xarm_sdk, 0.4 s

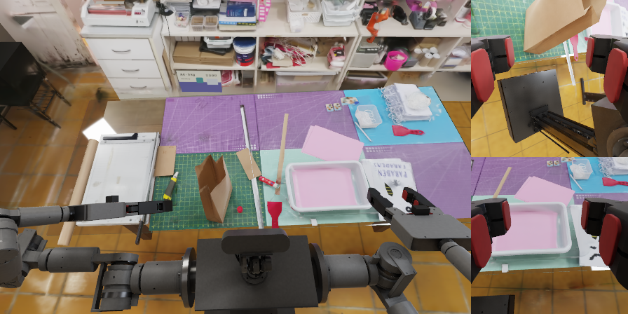R 262 -522 406, 77 -4 -64, -4 -100 1, 106. L 244 337 407, 31 -59 -74, -23 -80 55, 106. Camera -90 37 1325, 50 1 -86, -3 -100 -2
right.set_servo_cartesian([261.7, -521.6, 406.0, 179.1, -50.4, -1.7])
right.set_gripper_position(850)
left.set_servo_cartesian([243.5, 336.6, 407.4, 143.6, -22.4, 0.0])
left.set_gripper_position(850)

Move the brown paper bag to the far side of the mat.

right.set_servo_cartesian([260.5, -522.0, 404.0, 179.1, -50.4, -1.6])
left.set_servo_cartesian([261.3, 277.8, 421.9, 160.3, -22.6, -4.6])
